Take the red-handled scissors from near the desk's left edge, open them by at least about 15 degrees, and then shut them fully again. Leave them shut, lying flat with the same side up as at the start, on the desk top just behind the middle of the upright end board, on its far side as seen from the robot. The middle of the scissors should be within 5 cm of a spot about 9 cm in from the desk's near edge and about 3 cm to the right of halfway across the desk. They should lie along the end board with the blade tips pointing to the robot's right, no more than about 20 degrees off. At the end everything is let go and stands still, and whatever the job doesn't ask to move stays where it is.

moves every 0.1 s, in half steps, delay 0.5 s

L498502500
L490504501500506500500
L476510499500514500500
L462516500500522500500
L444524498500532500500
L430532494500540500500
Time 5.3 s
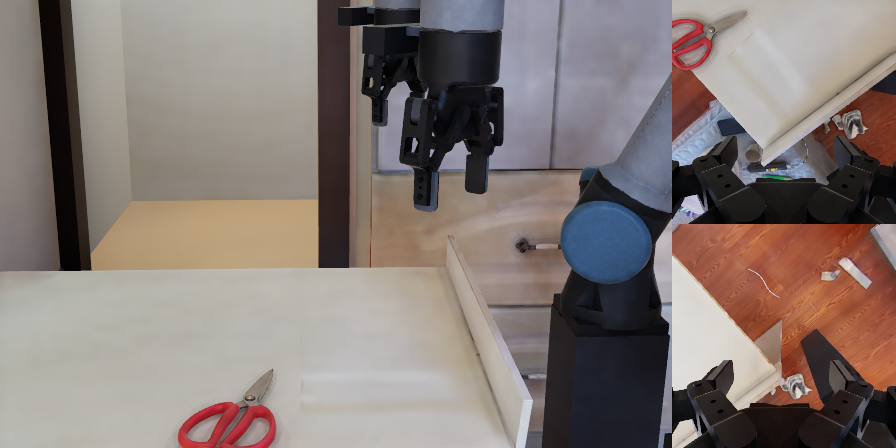C515 R520557575500600501563499578085 L525558459499600500562501579085

L416540493498548498500
L405550487498554498500
L395560482498560498500
L388570477498564498500
L385578471500568500500
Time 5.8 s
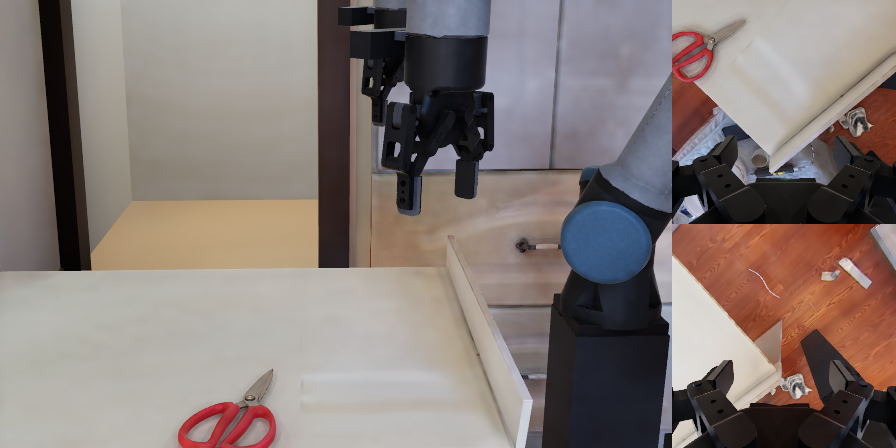C515 R520557575500600501563499578085 L521559459498600500568501573085

L383586465500570500500
L384594459500572500500
L388598455500572498500
L395602452498570498500
L401604451498568498500
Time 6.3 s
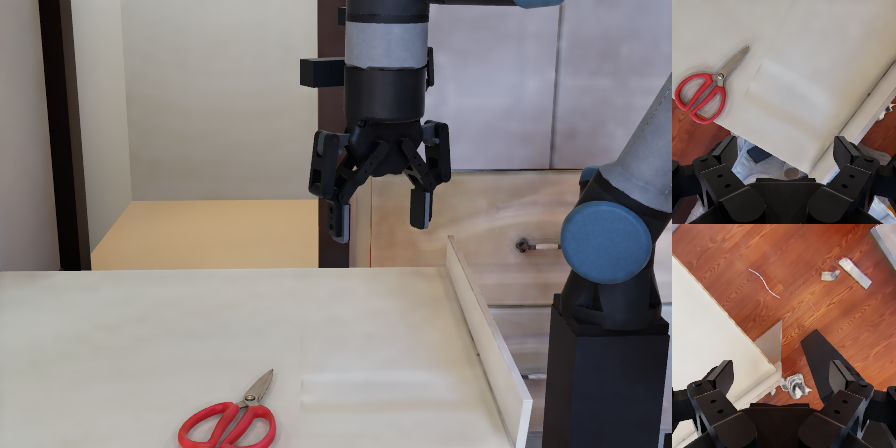C515 R520557575500600501563499578085 L507567457499600500586501551085

L411602450500564498500
L421598449500558498500
L433592452500552498500
L444580458500544500500
L458568465500536500500
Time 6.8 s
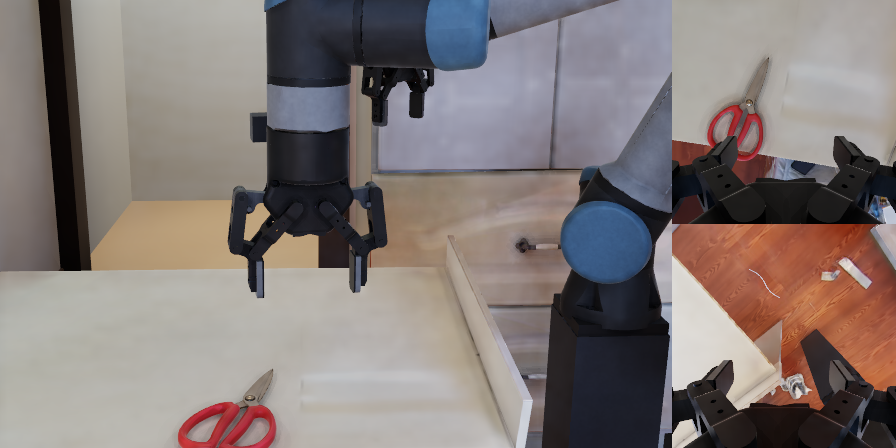C515 R520557575500600501563499578085 L489580451499600500599501516085

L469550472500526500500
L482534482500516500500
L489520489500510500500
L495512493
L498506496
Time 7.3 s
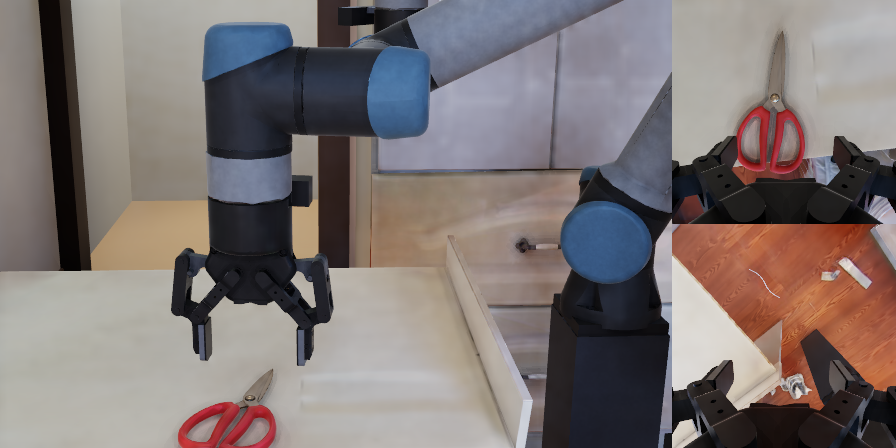C515 R520557575500600501563499578085 L478594444500600500599500486085

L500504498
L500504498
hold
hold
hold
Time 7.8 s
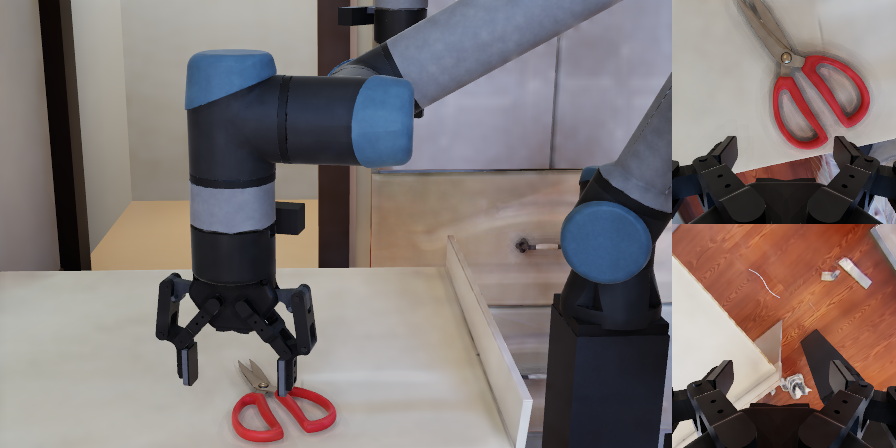C515 R520557575500600501563499578085 L475599441499600500597501477085

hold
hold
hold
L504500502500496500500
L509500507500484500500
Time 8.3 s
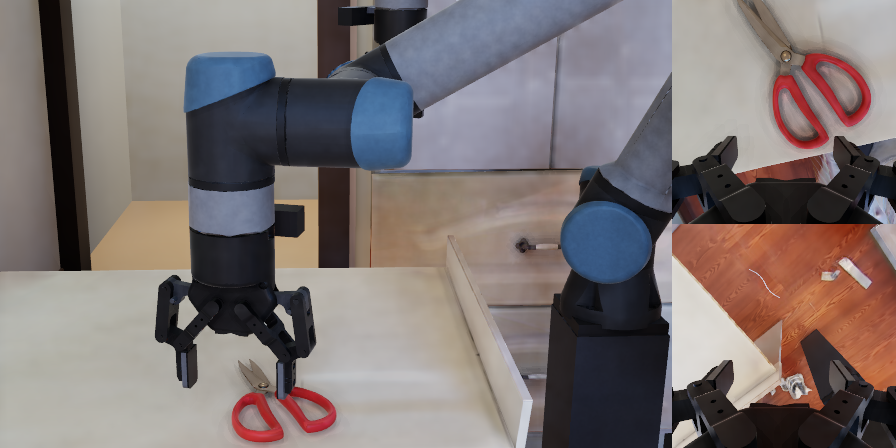C515 R520557575500600501563499578085 L474599441500600500597500477085

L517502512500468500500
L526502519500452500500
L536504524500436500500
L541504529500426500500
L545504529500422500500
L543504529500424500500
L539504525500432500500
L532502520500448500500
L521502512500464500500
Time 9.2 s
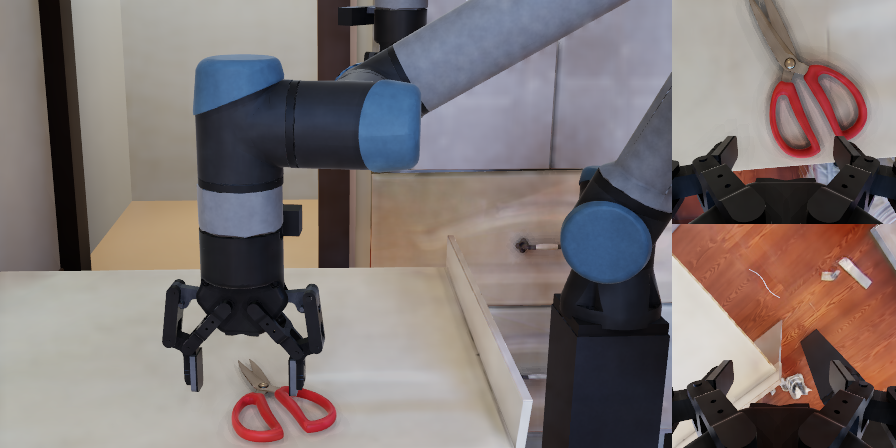C515 R520557575500600501563499578085 L477600443500600500600500495085

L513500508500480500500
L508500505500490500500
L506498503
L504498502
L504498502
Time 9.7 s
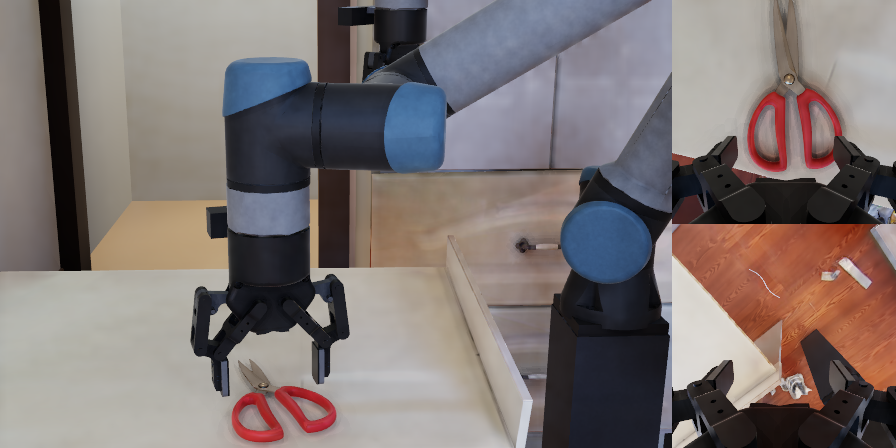C515 R520557575500600501563499578085 L483601446500600500595500531085

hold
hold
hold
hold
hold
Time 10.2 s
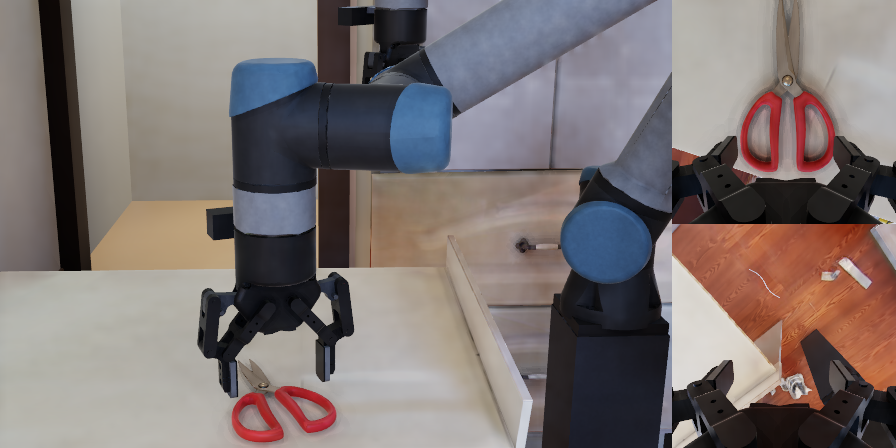C515 R520557575500600501563499578085 L484601447500600500593500538085

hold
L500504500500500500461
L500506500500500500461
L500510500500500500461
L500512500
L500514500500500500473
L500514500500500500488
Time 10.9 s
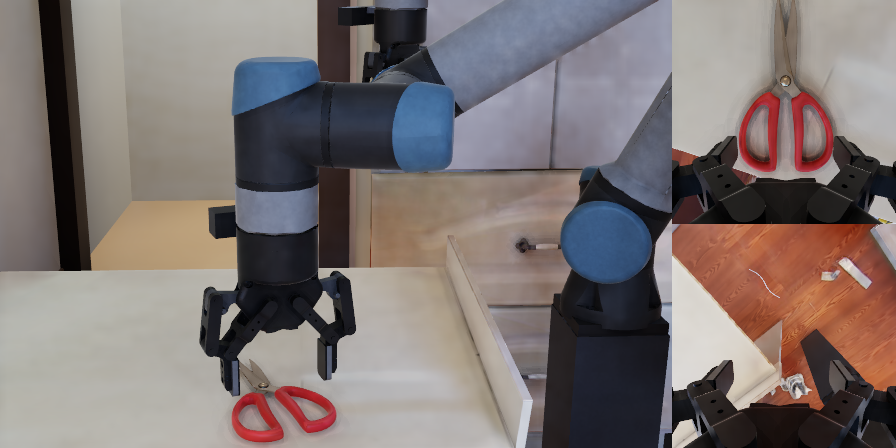C515 R520557575500600501563499578085 L484601447500600500593500538085

L502516500
L502516500
L500518500
L500516500
L500516500
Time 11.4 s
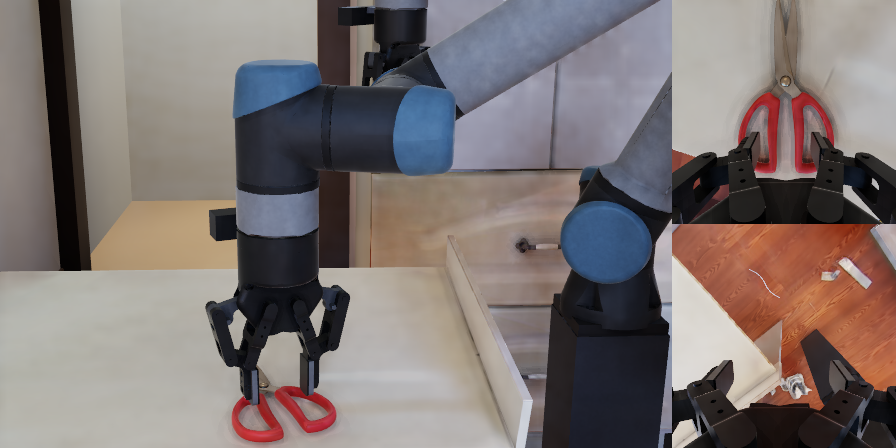C515 R520557575500600501563499578085 L484601447500600500593500538046

L500512500
L500512500
L500512500
L500512500
L500512500
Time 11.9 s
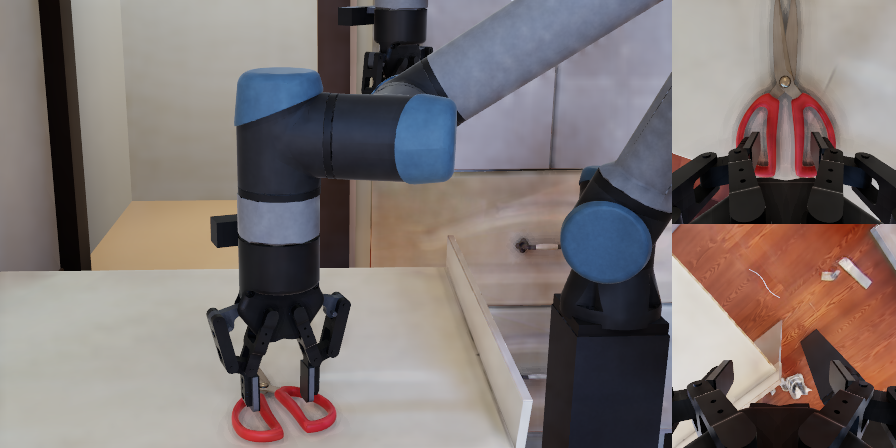C515 R520557575500600501563499578085 L484603447500600500593500538046

L500514500
L500514500
L500512500
L500510500500500498508
L500510500500500498508
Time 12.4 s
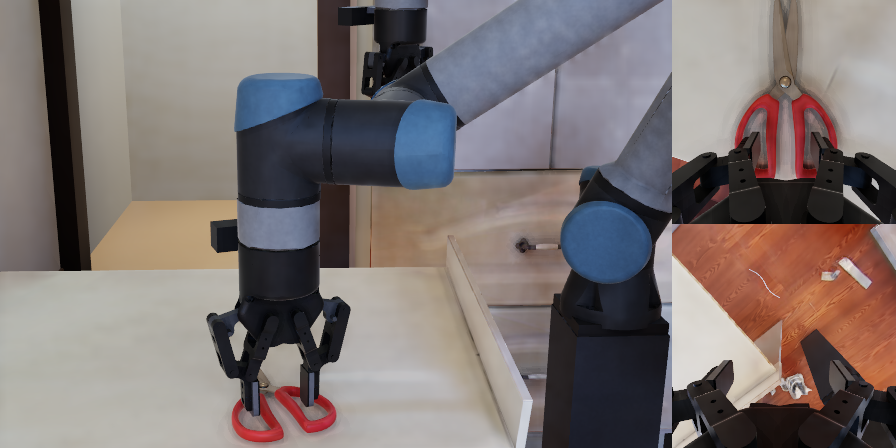C515 R520557575500600501563499578085 L484604447499600500593500538046

L500510500500500498515
L500510500500500500515
L500508500500500500515
L500506500500500500514
L500504500500500500512
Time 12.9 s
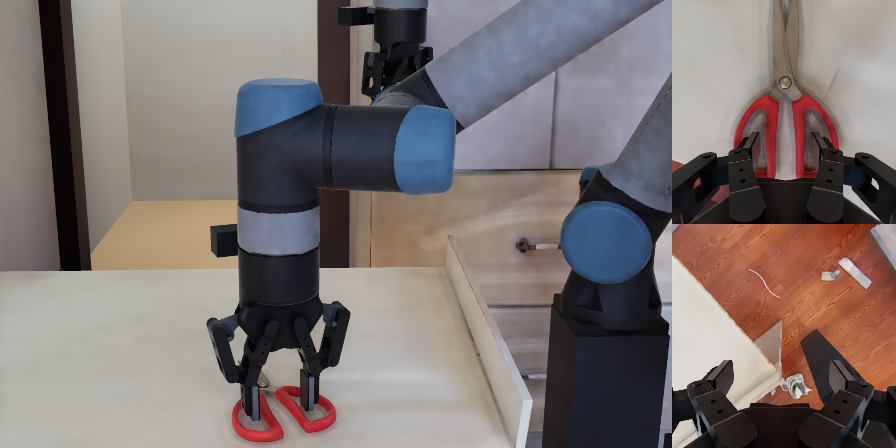C515 R520557575500600501563499578085 L484605447500600500593500537046

L500502500500500500510
L500502500500500500505
hold
hold
hold
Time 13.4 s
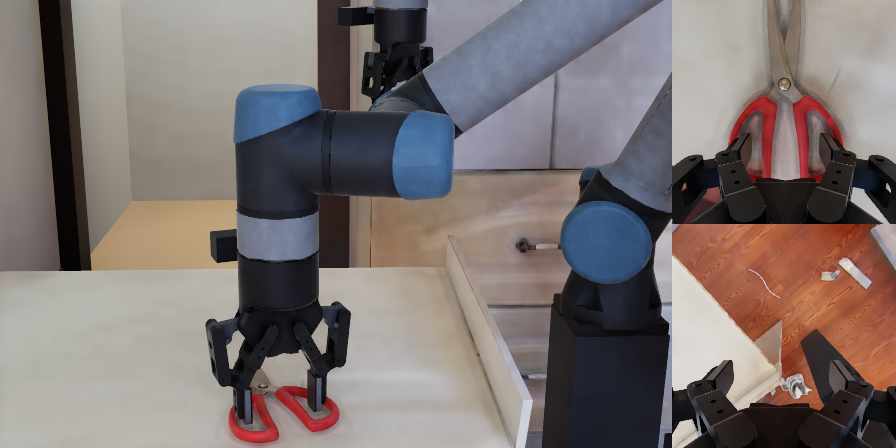C515 R520557575500600501563499578085 L484607447500600500593500537063

hold
hold
L500496500
L500490500
L500490500500498500491
